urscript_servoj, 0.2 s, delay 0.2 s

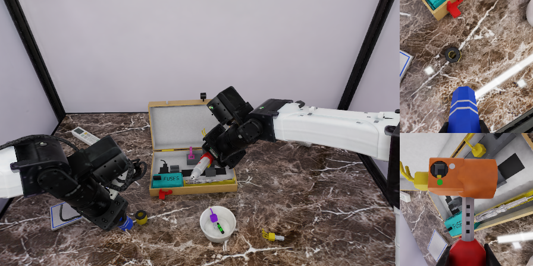R joints 51 112 94 -36 2 84, 349 -24 144, 41 41 -81, -47 -67 -58, 30. L joints -56 74 59 -59 -8 -23, 169 189 133, 25 -16 -95, -53 -85 0, 30. Camera -169 -1 663, 76 0 -65, 0 -100 -1
servoj([0.8910, 1.9564, 1.6387, -0.6344, 0.0332, 1.4658]) # right
rq_move(175) # right
servoj([-0.9714, 1.2951, 1.0331, -1.0243, -0.1316, -0.4021]) # left
rq_move(176) # left

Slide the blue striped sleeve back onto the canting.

servoj([0.9013, 1.9753, 1.6913, -0.6655, 0.0412, 1.4848]) # right
rq_move(208) # right
servoj([-1.2806, 1.2234, 1.0399, -0.8868, -0.5058, -0.7515]) # left
rq_move(193) # left
